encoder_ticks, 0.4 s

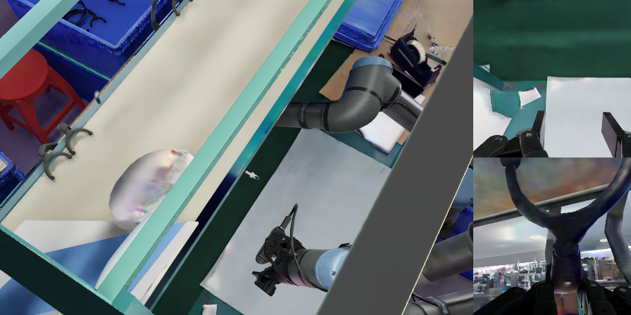R joints -80 -150 -58 55 99 8, 905 -181 412, 84 31 45, 38 -92 -7, 22. L joints -45 -53 -111 -84 71 41, 372 313 431, 48 2 -88, 0 -100 -2, 55. Camera 294 561 1555, 23 -36 -90, -85 -53 0
1136,339,1383,2679,3178,2141,22,1538,1445,784,1095,2853,2516,55

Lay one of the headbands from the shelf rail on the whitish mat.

1158,258,1548,2592,3158,2131,0,1538,1445,784,1095,2853,2516,54
